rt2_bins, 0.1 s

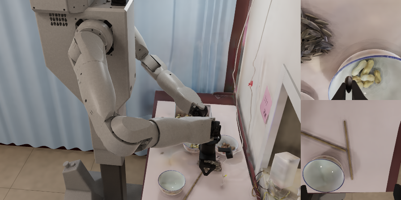R 502 -298 285, 0 1 -100, -1 -100 -1, 89. L 475 49 108, 0 0 -100, -88 47 0, 7. Base. Head 0 62. Camera 389 -1318 1314, -10 82 -56, 99 13 0

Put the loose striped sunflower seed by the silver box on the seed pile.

0 128 128 128 128 128 128 3 137 122 128 127 127 124 242 128 128 128 128 128
